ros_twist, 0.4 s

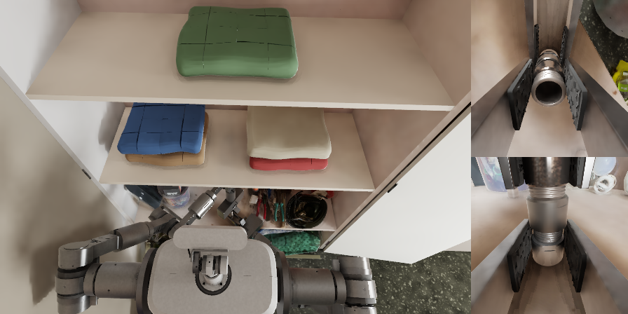R 456 -24 18, 64 75 -17, 76 -65 1, 26. L 454 -26 69, 0 -1 -100, -80 59 -1, 25. Camera -130 -50 1470, 57 1 -82, 3 -100 1

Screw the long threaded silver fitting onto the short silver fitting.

right_twist: {linear: {x: 0.000, y: 0.000, z: 0.000}, angular: {x: 0.00, y: 0.00, z: 0.00}}
right_gripper: {position: 0.011}
left_twist: {linear: {x: 0.000, y: 0.000, z: 0.000}, angular: {x: 0.00, y: 0.00, z: -0.14}}
left_gripper: {position: 0.015}
